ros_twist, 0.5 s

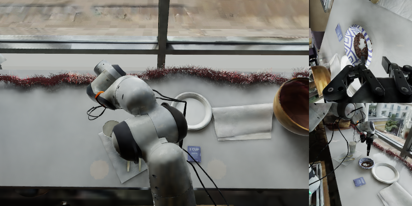R 528 98 56, -45 -65 -62, 36 50 -79, 44. Camera 82 81 1039, 46 -1 -89, -2 -100 0

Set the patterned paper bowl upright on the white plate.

twist: {linear: {x: -0.029, y: -0.040, z: -0.035}, angular: {x: 0.00, y: 0.00, z: 0.00}}
gripper: {position: 0.044}
